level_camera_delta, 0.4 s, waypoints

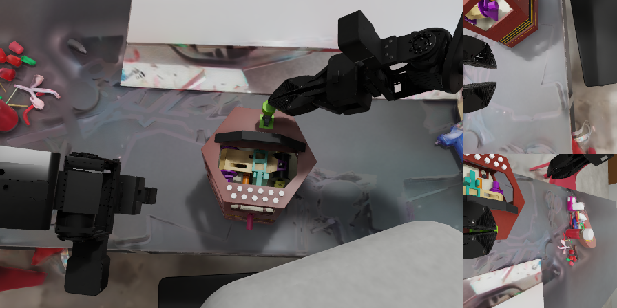R 75 620 300, -76 64 9, 11 -1 99, 0. L -165 690 151, 4 98 20, -99 1 12, 18. Camera 914, 0 95 31, 100 0 0

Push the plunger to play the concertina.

R500520500500500500500 L500500500500500500499
